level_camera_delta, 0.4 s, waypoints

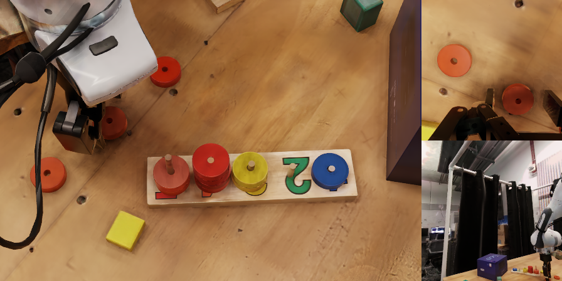R -117 563 315, -3 100 1, 21 0 98, 56. Camera 581, 0 89 45, 100 0 0

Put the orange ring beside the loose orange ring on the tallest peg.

R505507500499501496491
